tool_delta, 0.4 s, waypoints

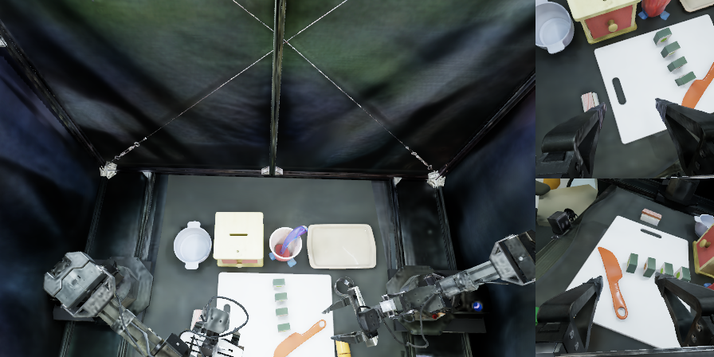R 187 1119 90, -89 39 -22, -31 -20 93, 60. L -104 1062 78, 18 81 56, 96 -2 -28, 61. Camera 1254, 1 90 43, 100 -1 0

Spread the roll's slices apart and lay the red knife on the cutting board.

R509502491499504500501 L500500500500500500501
